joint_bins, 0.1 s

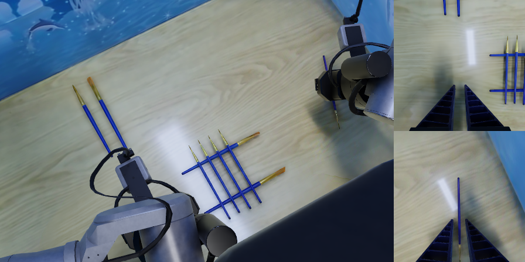R joints -6 -63 26 -112 -32 63 -27, 331 -388 27, 40 -16 -90, -38 -93 -1, 23. L joints -62 34 -81 -123 36 93 -14, 269 41 76, 34 -1 -94, 0 -100 1, 18. Camera 149 30 874, 26 -14 -95, -48 -88 0

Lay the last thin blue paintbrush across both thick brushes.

128 128 128 128 128 128 128 54 128 128 128 128 128 128 128 44
